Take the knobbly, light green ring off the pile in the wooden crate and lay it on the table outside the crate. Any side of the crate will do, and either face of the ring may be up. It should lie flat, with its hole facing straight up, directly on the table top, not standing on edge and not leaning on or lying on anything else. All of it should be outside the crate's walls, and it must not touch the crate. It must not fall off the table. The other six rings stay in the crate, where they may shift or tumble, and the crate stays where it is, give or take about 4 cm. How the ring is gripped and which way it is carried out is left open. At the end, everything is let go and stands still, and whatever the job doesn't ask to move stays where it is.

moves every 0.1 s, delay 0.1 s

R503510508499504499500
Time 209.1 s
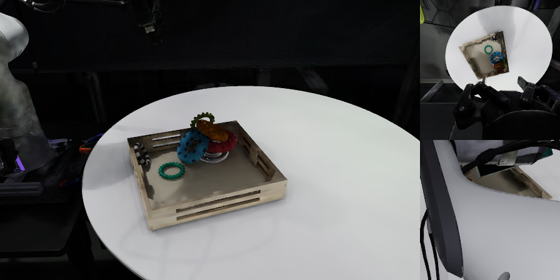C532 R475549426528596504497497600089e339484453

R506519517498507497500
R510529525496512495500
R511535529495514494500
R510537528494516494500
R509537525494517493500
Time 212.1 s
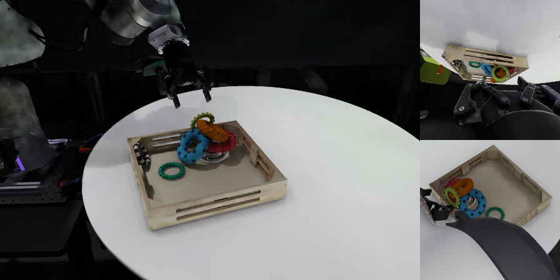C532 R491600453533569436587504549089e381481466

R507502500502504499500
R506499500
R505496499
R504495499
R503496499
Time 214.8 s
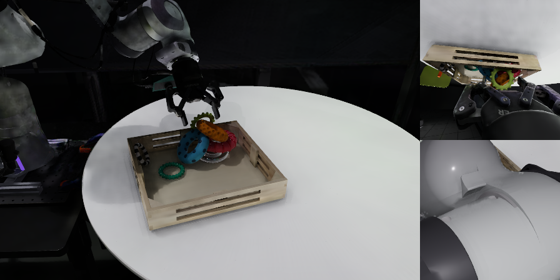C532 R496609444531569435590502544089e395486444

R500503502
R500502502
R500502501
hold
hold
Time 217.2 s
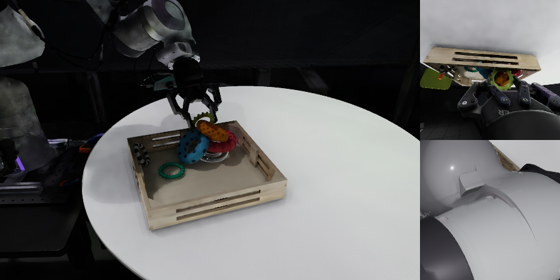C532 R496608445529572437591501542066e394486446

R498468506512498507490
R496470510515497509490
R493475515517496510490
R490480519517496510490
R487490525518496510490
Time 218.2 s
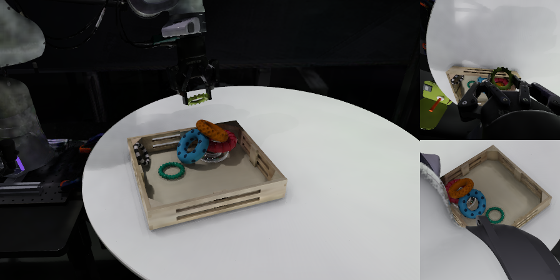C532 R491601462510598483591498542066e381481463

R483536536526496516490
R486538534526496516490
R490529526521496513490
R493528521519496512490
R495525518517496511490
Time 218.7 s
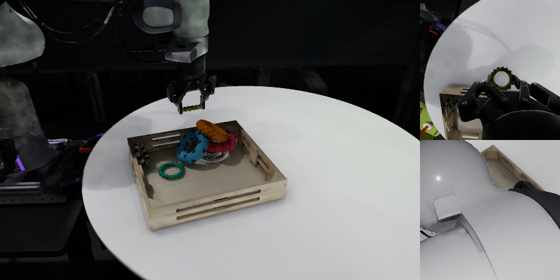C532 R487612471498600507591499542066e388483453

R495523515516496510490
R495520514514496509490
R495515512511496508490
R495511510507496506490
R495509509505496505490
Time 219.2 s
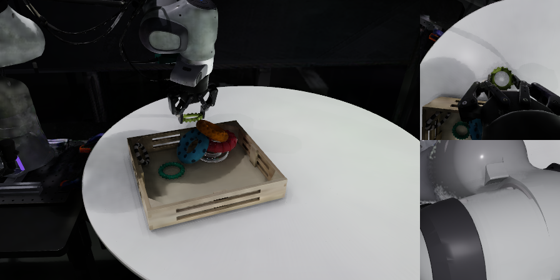C532 R486621474490597524591499542066e397488440

R495508507503496504490
R495508506501496503490
R496509505501496503490
R497510504500496502490
R498508503500496502490
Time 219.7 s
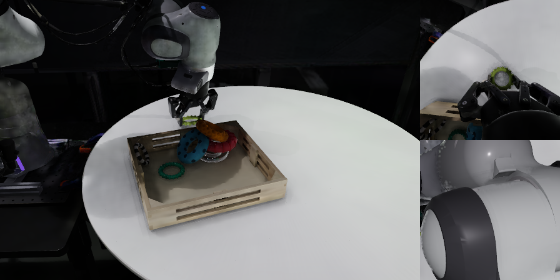C532 R486624475488595527591500542066e400490437

R498506502500496502490
R499504502500496501490
R499503502499496501490
R498503502499496501490
R498502502499496501490
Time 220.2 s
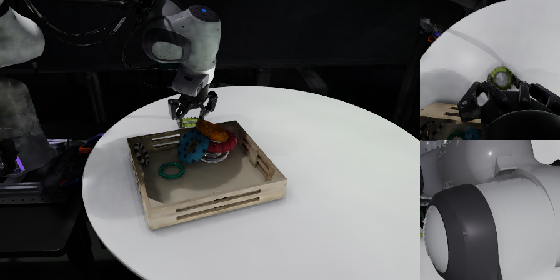C532 R486625476487595527590500543066e401491436

R498502502500497501490
R498501501
hold
hold
hold
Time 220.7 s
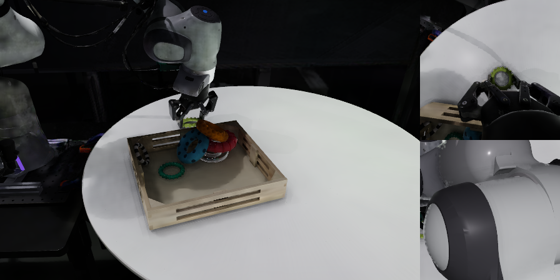C532 R485626476487595527589500545066e401491436

hold
hold
hold
hold
R500500500500500500523
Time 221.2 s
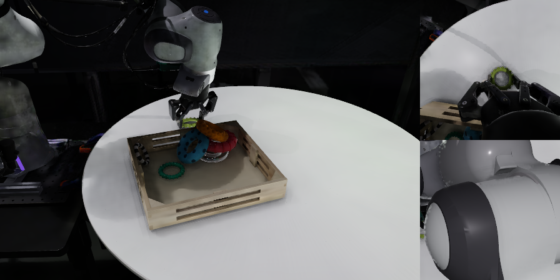C532 R485626476486595527589501545066e402491436

R500500500500500500523
R500500500500500500523
R500500500500500500516
R500500500500500500508
hold
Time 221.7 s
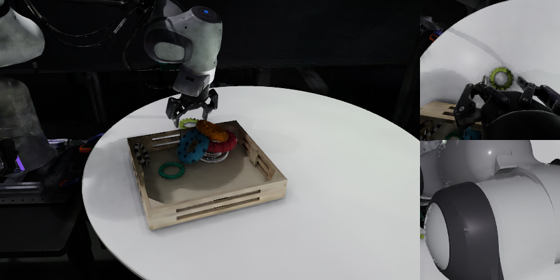C532 R485626476486595527589501545089e401491436

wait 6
R500490500
R500480500
R500460500
R499443500
R498432498
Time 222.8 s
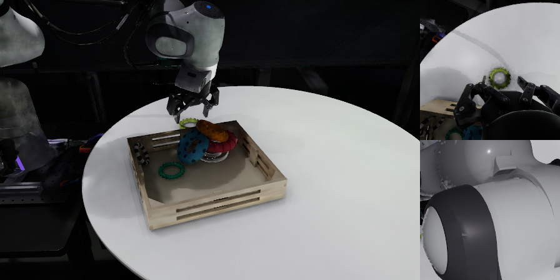C532 R486621477484595528589501546089e399490438

R496428497497501499500
R494448496497501499500
R493469496497501499500
R493488497
R494498497
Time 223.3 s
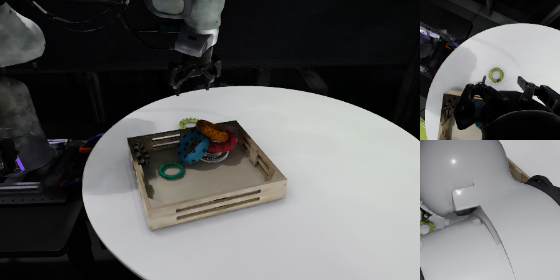C532 R486600477485595526589501546089e389483450

R495502498
R495503498
R496502499
R498501500
hold
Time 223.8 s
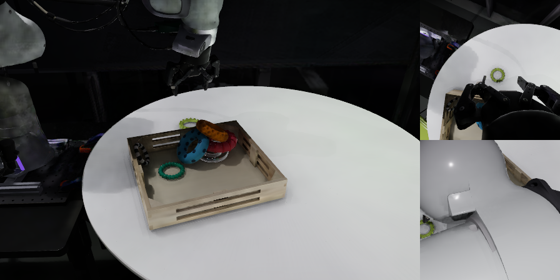C532 R485601476484595528589501546089e388483451

hold
hold
hold
R502501499
R502501499
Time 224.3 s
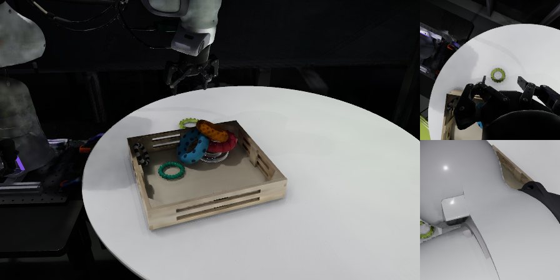C532 R485600476485595527589501546089e387483452

R502501500
hold
hold
hold
hold
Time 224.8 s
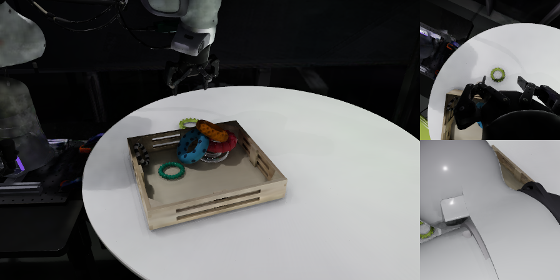C532 R485600476485595526589501545089e387483452

hold
hold
hold
hold
hold
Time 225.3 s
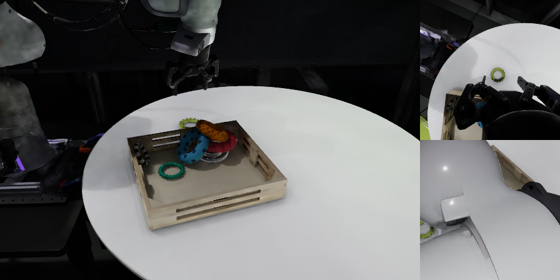C532 R485600476486595526589501545089e387483452

hold
hold
hold
hold
hold
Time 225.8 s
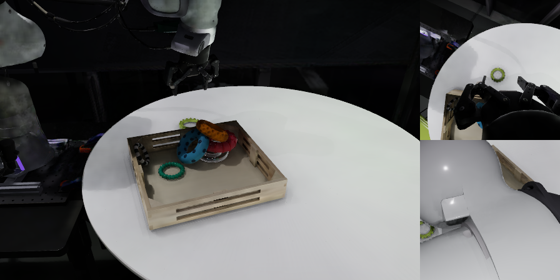C532 R485600476485595527589501545089e387483452

done
